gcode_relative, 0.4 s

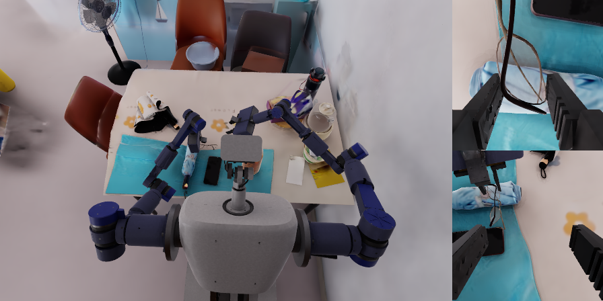R 558 36 244, 17 70 -70, 97 -23 0, 55. L 513 207 117, 0 -5 -100, -100 -3 0, 27. Camera -138 28 1286, 48 2 -88, 4 -100 0

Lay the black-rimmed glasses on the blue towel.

T1 G91 G1 X0.0 Y0.0 Z0.0 A0.0 B0.0 C0.0 S55.0
T2 G91 G1 X4.5 Y11.8 Z5.1 A-1.2 B-1.7 C7.3 S23.4
